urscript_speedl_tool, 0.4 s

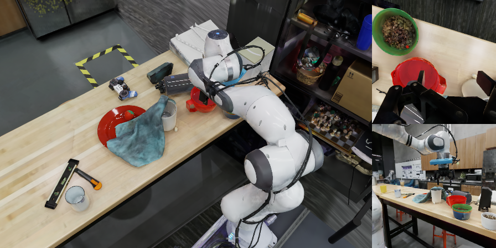R 110 1060 872, 0 100 0, -61 0 -80, 88. Camera 1246, 0 82 57, 100 0 0

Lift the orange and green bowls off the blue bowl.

speedl(in_tool([0.029, -0.036, 0.002, 0.13, 0.01, 0.00]), a=5)
rq_move(116)
